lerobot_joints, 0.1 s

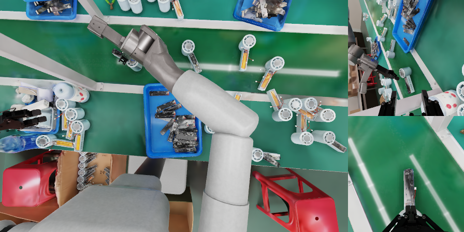R joints 84 6 -104 -57 78 40 14, 555 110 90, 26 48 -84, 88 -47 0, 0. L joints -25 123 60 -110 32 -60 31, 272 315 245, 32 -81 -50, -40 36 -84, 45. Camera 287 -134 726, 3 2 -100, 7 -100 -2
{"right_j1.pos": 84.3, "right_j2.pos": 6.0, "right_j3.pos": -103.8, "right_j4.pos": -57.1, "right_j5.pos": 78.4, "right_j6.pos": 39.9, "right_j7.pos": 14.0, "right_grip.pos": 0, "left_j1.pos": -25.3, "left_j2.pos": 122.9, "left_j3.pos": 60.3, "left_j4.pos": -110.3, "left_j5.pos": 31.6, "left_j6.pos": -59.8, "left_j7.pos": 30.9, "left_grip.pos": 65}

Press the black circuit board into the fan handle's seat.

{"right_j1.pos": 82.2, "right_j2.pos": 2.0, "right_j3.pos": -104.4, "right_j4.pos": -50.9, "right_j5.pos": 77.3, "right_j6.pos": 37.2, "right_j7.pos": 15.7, "right_grip.pos": 0, "left_j1.pos": -25.3, "left_j2.pos": 122.9, "left_j3.pos": 60.3, "left_j4.pos": -110.3, "left_j5.pos": 31.6, "left_j6.pos": -59.8, "left_j7.pos": 30.9, "left_grip.pos": 65}
